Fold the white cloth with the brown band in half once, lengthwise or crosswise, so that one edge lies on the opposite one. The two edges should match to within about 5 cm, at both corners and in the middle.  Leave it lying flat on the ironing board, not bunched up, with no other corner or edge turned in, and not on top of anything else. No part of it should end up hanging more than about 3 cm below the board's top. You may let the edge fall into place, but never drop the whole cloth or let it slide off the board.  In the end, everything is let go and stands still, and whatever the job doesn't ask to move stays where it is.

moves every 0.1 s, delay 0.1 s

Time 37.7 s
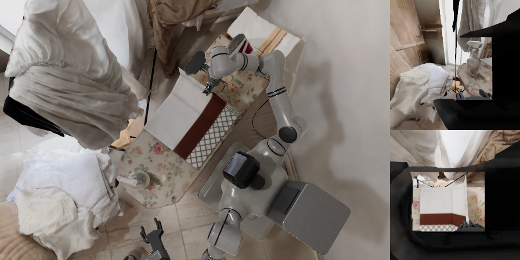C582 R510791328493600499560505580009e559735339 L445822189456555571584498554062e517806155

R463486450499498506492
R462494448500498506492
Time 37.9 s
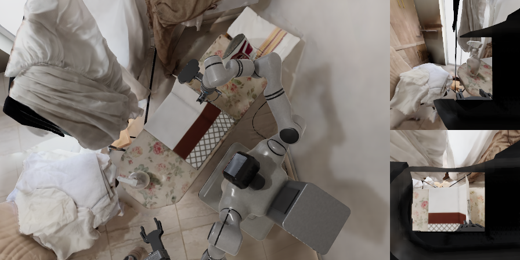C582 R500788316488599498560509580009e552731334 L445822189456555571584498554062e517806155

R463504447500498504492
R463509448499499504492
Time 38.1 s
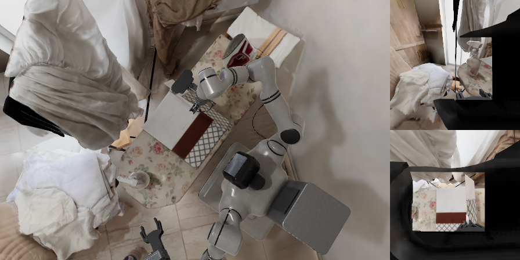C582 R493789305485599498559511580009e545731328 L445822189456555571584498554062e517806155

R465516450499499504492
R466522452500499504492
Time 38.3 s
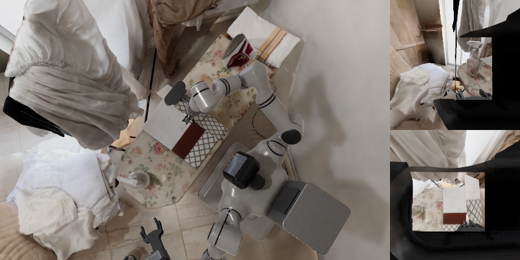C582 R487791298483598497559512580009e541732324 L445822189456555571584498554062e517806155

R468530454500499504492
R470535455499499504492
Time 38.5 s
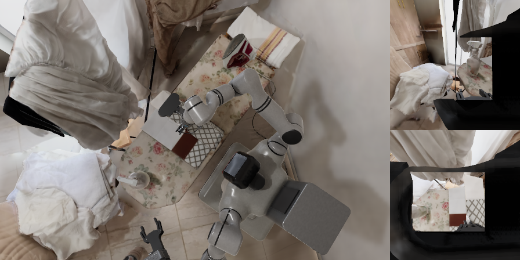C582 R478799286479598497558515580009e535736318 L445822189456555571584498554062e517806155

R474541460499499503492
R476545463500499503492
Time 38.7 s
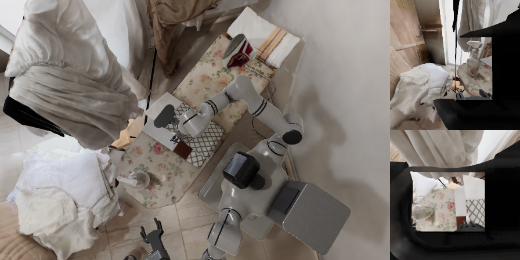C582 R473807279476597497558516580009e531741314 L445822189456555571584498554062e517806155

R480550469
R483552472499499501492
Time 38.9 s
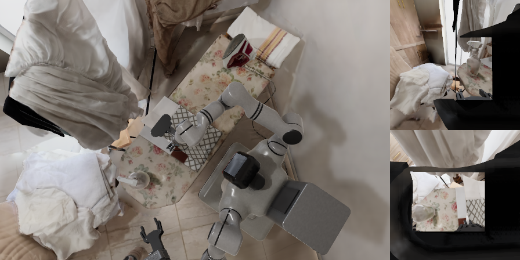C582 R470815274475597497557517580009e529745311 L445822189456555571584498554062e517806155

R489549480
R493545485
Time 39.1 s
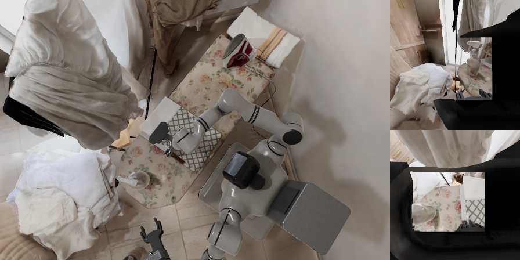C582 R467825270475597497556518581009e527751307 L445822189456555571584498554062e517806155

R495537490
R498530493
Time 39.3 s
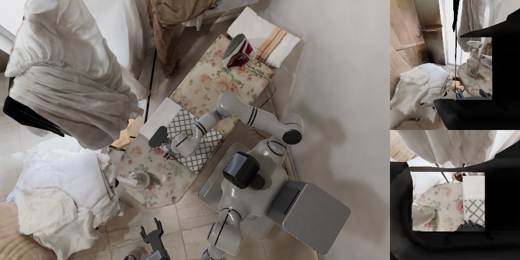C582 R465834268475597497557518580009e526756305 L445822189456555571584498554062e517806155

R499520496
R500513497
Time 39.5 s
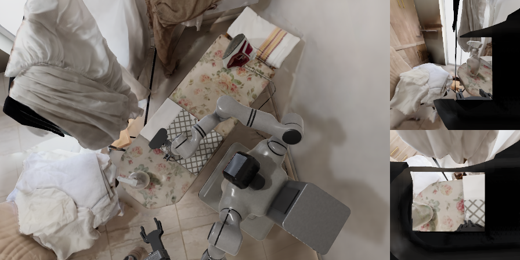C582 R465837267475597497557518580009e526757304 L445822189456555571584498554062e517806155

R500506498
R500502499
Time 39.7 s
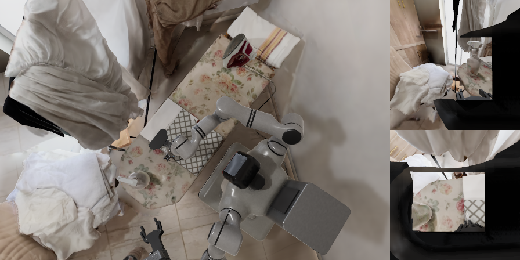C582 R465839267475597497557518580009e526758304 L445822189456555571584498554062e517806155

hold
hold
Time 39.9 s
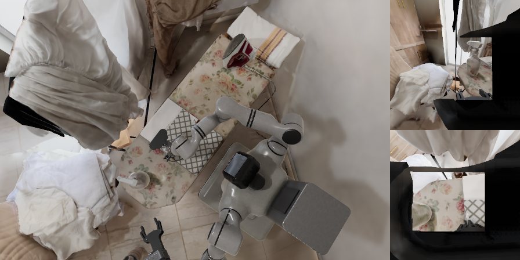C582 R465839267475597496557518580009e526758304 L445822189456555571584498554062e517806155

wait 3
R500501499500500501520
R500501499500500501520
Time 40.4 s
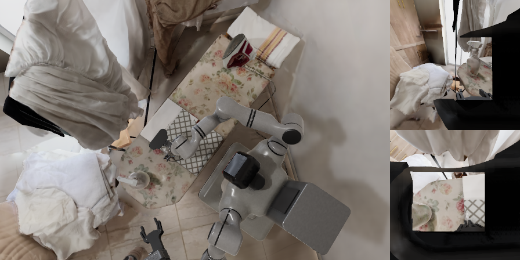C582 R465839267474597496557518580012e526759304 L445822189456555571584498554062e517806155

R500500500500500500515
hold
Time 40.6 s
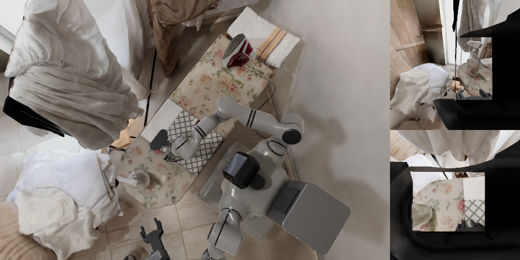C582 R465839267474597496557518580027e526759304 L445822189456555571584498554062e517806155

hold
hold
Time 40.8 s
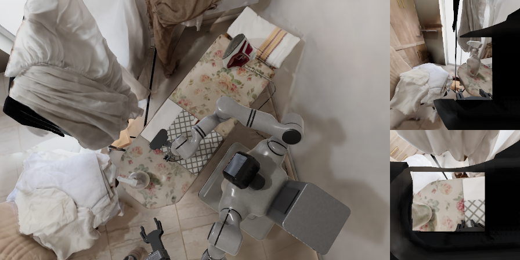C582 R465839267474597496557518580027e526759304 L445822189456555571584498554062e517806155

hold
R500491500500500500506
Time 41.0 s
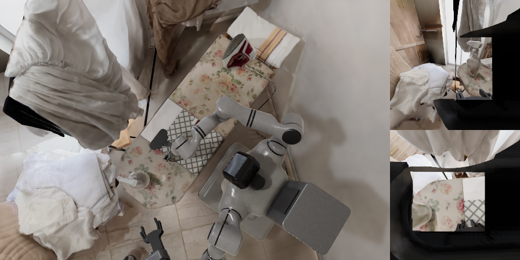C582 R465839267474597496557518580027e526758304 L445822189456555571584498554062e517806155

R500481500500500500506
R500467502500500501515
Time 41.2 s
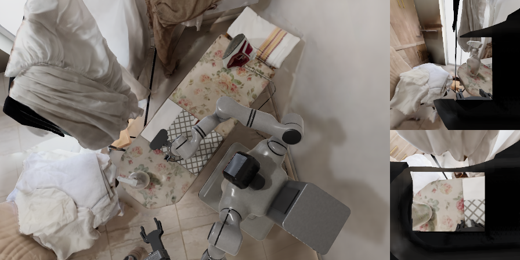C582 R466836267475597496557518580032e526757305 L445822189456555571584498554062e517806155

R502458505500500501512
R506457513500500501516
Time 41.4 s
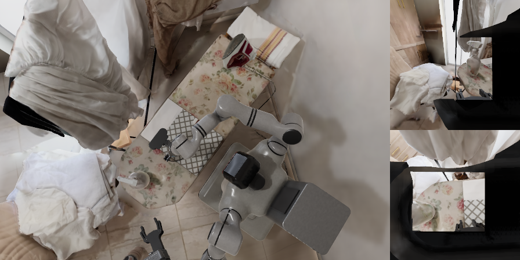C582 R466828267475597496556518581043e526752306 L445822189456555571584498554062e517806155

R510459519500500500510
R511466521500501500513
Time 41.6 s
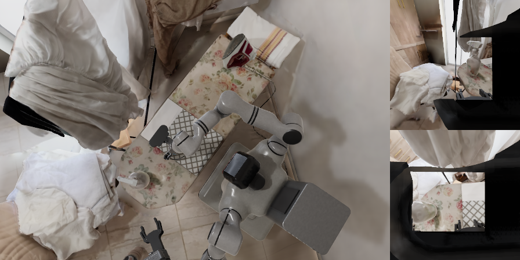C582 R469819271475597496556518581052e528748309 L445822189456555571584498554062e517806155

R511471520500501501508
R508480514500501501507
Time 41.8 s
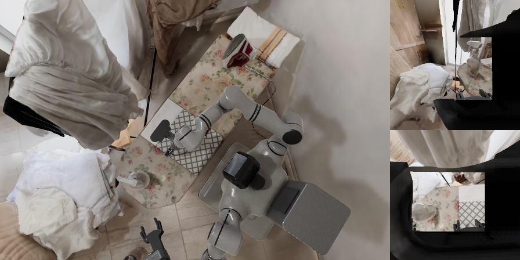C582 R472813275475597496556518581060e530744313 L445822189456555571584498554062e517806155

R504487510
R502494504
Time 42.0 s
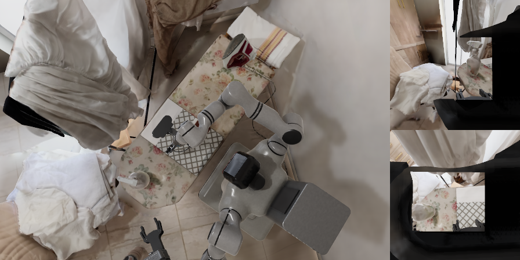C582 R472811276474597497556518581062e530744314 L445822189456555571584498554062e517806155

R500497502
hold
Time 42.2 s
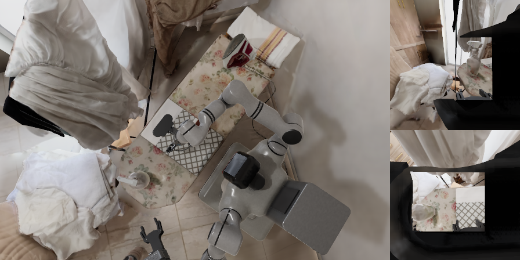C582 R473811277474597497557518580062e531743314 L445822189456555571584498554062e517806155

hold
hold
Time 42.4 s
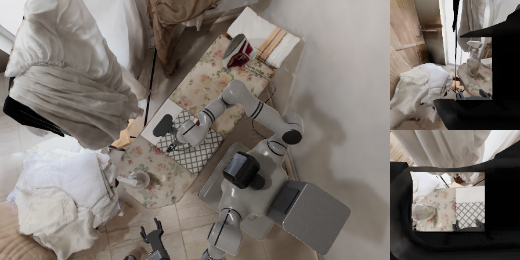C582 R473810277474597497557518580062e531743315 L445822189456555571584498554062e517806155

hold
hold
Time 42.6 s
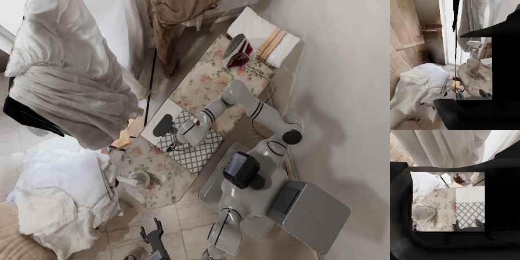C582 R473810277474597497557518580062e531743315 L445822189456555571584498554062e517806155

hold
hold
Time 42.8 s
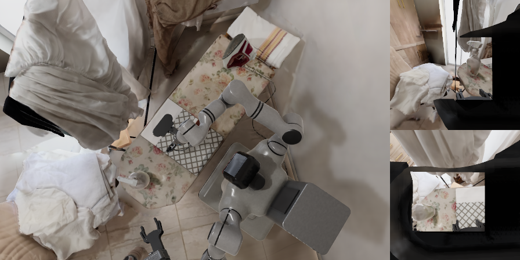C582 R473810277474597497557518580062e531743315 L445822189456555571584498554062e517806155

hold
hold
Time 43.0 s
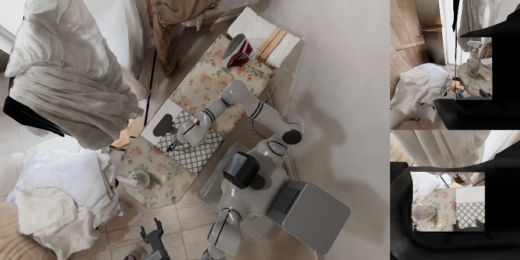C582 R473810277474597497557518580062e531743315 L445822189456555571584498554062e517806155

hold
hold
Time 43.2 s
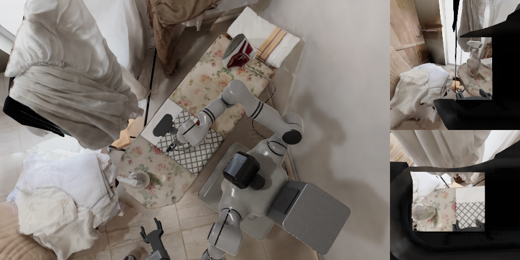C582 R473810277474597496557518580062e531743315 L445822189456555571584498554062e517806155

hold
hold
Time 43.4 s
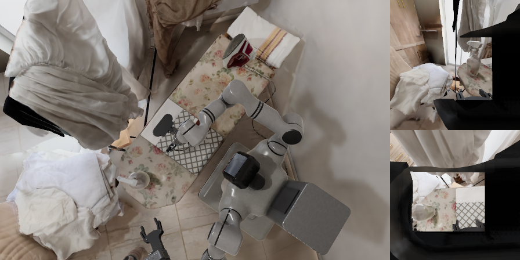C582 R473810277474597496557518580062e531743315 L445822189456555571584498554062e517806155

done
